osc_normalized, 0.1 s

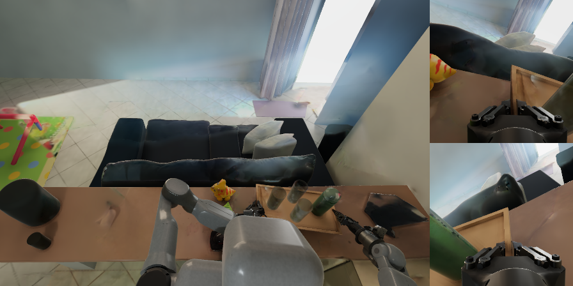R 443 -570 74, 82 19 -54, -5 -92 -40, 14. L 459 -160 73, 81 -24 -54, -1 -92 40, 12. Camera -48 57 1104, 66 3 -75, 8 -100 3

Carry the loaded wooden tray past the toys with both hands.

[0.004, 0.005, 0.022, -0.001, 0.007, 0.002, 1.00, 0.000, 0.006, 0.023, 0.001, 0.004, 0.001, 1.00]
